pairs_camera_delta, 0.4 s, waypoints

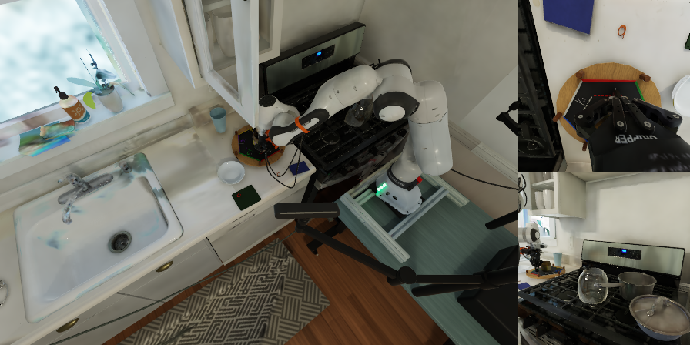R 33 -112 1253, 0 50 86, -82 50 -29, 1. Camera 1056, 0 -53 -85

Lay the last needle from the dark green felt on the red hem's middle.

position x=+12 y=+7 z=-4 rotation rx=-1.5 ry=+1.5 rz=+1.8 grip=-1
